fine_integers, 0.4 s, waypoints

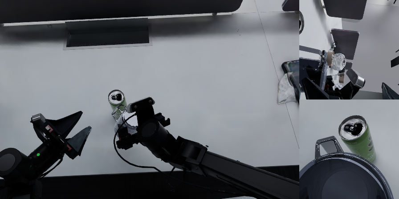R 296 76 179, 61 53 -58, 41 -85 -33, 73. L 276 200 263, 71 -70 -9, 13 1 99, 87. Camera 67 21 864, 40 -1 -91, -6 -100 -2
29605,7605,17927,-24052,-3518,-10500,7347,27566,20048,26285,15225,7180,5246,8744

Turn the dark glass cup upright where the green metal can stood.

31195,7607,21656,-21603,-1224,-10077,3302,27565,20048,26281,15227,7175,5230,8776
